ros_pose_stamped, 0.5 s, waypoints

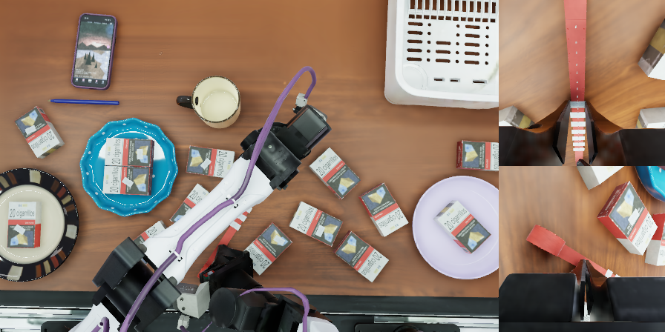R 172 55 18, 38 64 -67, 86 1 50, 0. L 332 -46 15, 13 -9 -99, -54 -84 1, 19. Camera 278 -22 844, 8 2 -100, 0 -100 -2
right_pose: {position: {x: 0.1715, y: 0.0547, z: 0.0185}, orientation: {x: -0.576, y: -0.708, z: -0.405, w: 0.060}}
right_gripper: {position: 0.0000}
left_pose: {position: {x: 0.3316, y: -0.0456, z: 0.0146}, orientation: {x: 0.956, y: -0.282, z: 0.078, w: 0.026}}
left_gripper: {position: 0.0189}

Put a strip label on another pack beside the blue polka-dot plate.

right_gripper: {position: 0.0006}
left_pose: {position: {x: 0.3420, y: -0.0527, z: 0.0500}, orientation: {x: 0.954, y: -0.281, z: 0.101, w: 0.035}}
left_gripper: {position: 0.0061}
